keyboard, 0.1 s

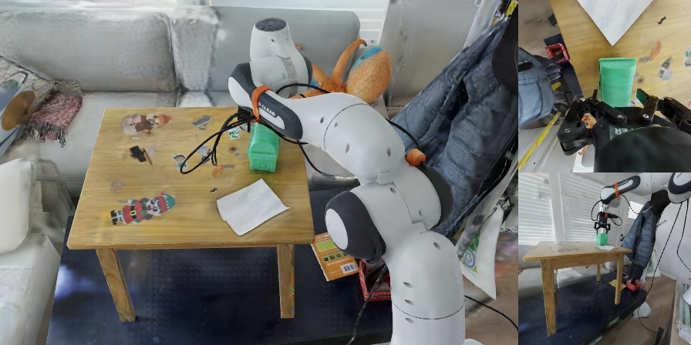R 26 880 909, -2 100 5, -99 -2 14, 87. Camera 966, 1 76 66, 100 -1 0

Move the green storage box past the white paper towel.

> f1
